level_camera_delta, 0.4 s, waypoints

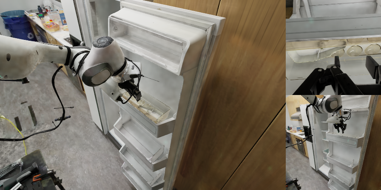R -41 533 623, 27 93 26, -65 -2 76, 49. Camera 974, 0 64 77, 100 0 0

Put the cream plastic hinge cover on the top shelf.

R527580510484505516499
